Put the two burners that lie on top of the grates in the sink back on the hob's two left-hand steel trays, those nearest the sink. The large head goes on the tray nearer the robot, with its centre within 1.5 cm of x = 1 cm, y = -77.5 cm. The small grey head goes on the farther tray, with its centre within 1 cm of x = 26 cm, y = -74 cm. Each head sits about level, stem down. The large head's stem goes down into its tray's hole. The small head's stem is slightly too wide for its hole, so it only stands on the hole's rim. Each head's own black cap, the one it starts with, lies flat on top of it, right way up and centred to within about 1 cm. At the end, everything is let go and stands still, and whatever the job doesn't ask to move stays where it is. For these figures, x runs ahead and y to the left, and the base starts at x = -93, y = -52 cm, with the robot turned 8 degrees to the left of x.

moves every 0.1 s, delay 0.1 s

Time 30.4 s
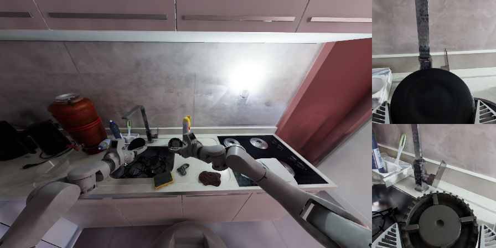C533 R483626377443548566576502564099e589600266 L418623374505543590600501494106e400586213 E500533

R572533500493506495490e515501473
R581536495492507494490e516500471
R588537489490507494490e518498469
R595538481489507494490e520495467
R598537473489507493490e521492466
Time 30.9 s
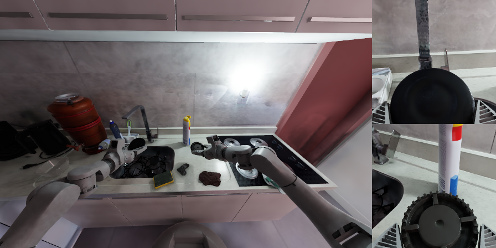C533 R522638380455559567584503554099e597600254 L418623374505543590600501494106e400586213 E500533

R599534466488508493490e521490465
R596528460488508493490e521487467
R592522457488507493490e521485469
R584516454489506493490e520483471
R576510455490506494490e518483473
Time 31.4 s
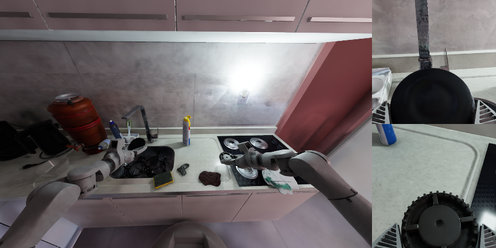C533 R572648366471574561591501542099e608594239 L418623374505543590600501494106e400586213 E500533

R565506457491506495490e516483477
R555502462492505495490e514484482
R543499468493504496490e511486487
R531499476495503497490e508490491
R518500485497501498490e505494494
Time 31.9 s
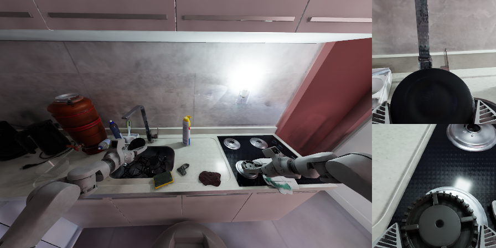C533 R600647350483583554594498534098e615587230 L418623374505543590600501494106e400586213 E500533

R507501492e502497498
R502501497
R502500499
R502500499
R502500499
R502500499
hold
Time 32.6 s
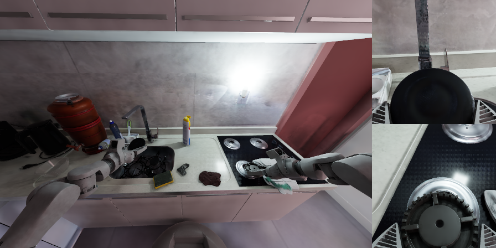C533 R603647347484584552594498534098e616585229 L418623374505543590600501494106e400586213 E500533

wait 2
R499502506
R498504511
R499504515
R500503517
R500503517e508492514
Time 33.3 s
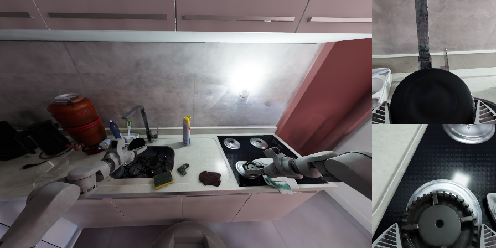C533 R602649350483584551594498534098e616586232 L418623374505543590600501494106e400586213 E500533

R500502518e510490514
R502501514
R500504511
R498509510
R499507507e506493503
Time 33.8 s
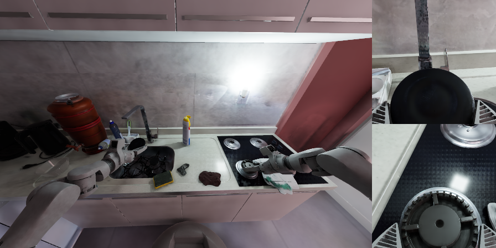C533 R601652356484584551594498534098e618584237 L418623374505543590600501494106e400586213 E500533

R501505506e508490501
R501508503
R500509501
R500506501
R501504501
